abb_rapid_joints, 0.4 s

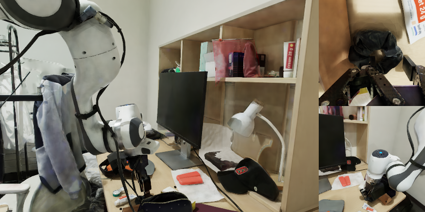R joints -13 33 19 -125 -53 162 64, 567 97 44, 20 -7 -98, 17 98 -3, 46. Camera 234 -495 472, 54 83 -14, 84 -55 2
MoveAbsJ [-12.7,33.3,19.2,-124.8,-53.2,161.7,63.7], vmax, fine, tool0;
g_MoveTo 46.1;

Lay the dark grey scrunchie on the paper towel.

MoveAbsJ [-11.4,38.1,17.7,-121.3,-54.9,164.1,64.9], vmax, fine, tool0;
g_MoveTo 46.0;
